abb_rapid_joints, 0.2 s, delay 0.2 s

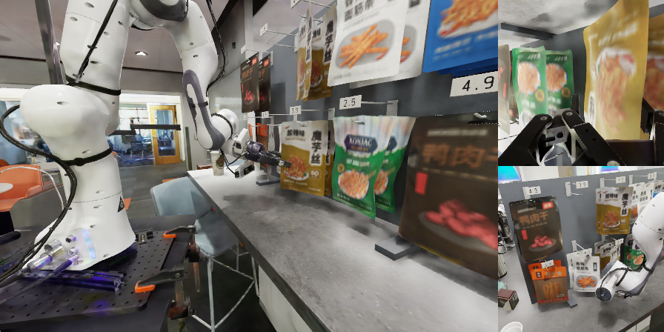R joints 8 17 29 -137 -107 107 150, 560 160 159, 83 -49 -27, 51 86 1, 59. Camera 316 -531 291, 13 97 -19, 99 -14 -3
MoveAbsJ [8.3,17.5,28.6,-137.4,-107.4,107.2,150.2], vmax, fine, tool0;
g_MoveTo 59.4;

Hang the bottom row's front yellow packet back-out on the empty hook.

MoveAbsJ [10.3,18.1,27.1,-136.4,-107.0,105.4,149.7], vmax, fine, tool0;
g_MoveTo 60.3;
